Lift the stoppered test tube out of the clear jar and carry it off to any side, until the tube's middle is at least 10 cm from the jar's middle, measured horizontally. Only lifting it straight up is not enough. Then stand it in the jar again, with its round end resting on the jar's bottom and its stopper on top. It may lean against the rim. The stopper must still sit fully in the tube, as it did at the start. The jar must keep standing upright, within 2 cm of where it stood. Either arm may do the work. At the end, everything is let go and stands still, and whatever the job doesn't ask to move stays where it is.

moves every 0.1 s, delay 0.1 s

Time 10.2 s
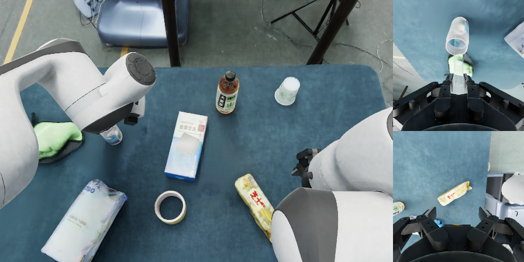C568 R550645272498600499498499400085e550559154 L421677332438579507501510400019e429564231

L501508502
L501509502
L501508502
L501507502
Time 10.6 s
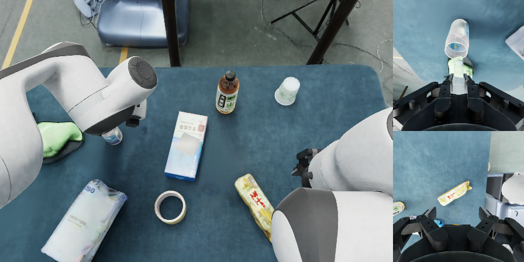C568 R550645272498600499498499400085e550559154 L422680332438579507501510400019e429565232

L501507502
L500505502
L500502502
hold
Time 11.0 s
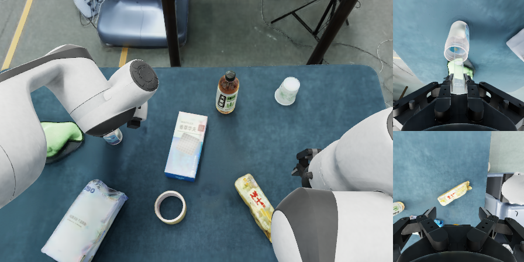C568 R550645272498600499498499400085e550559154 L422682332438579507501510400019e429566233

hold
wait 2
L500501501499500501540
L501500500499500500540
L501500500500500500540
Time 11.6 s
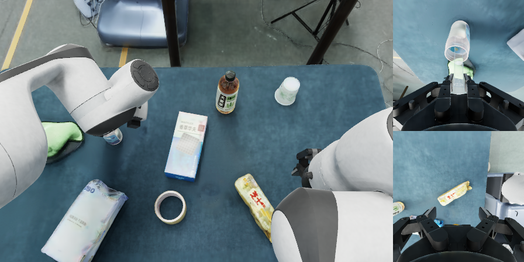C568 R550645272498600499498499400085e550559154 L422682332438578507501510400025e429566234

L500499499500500500540
L501499499500500500540
L502497499500500500538
L510486498500500500529
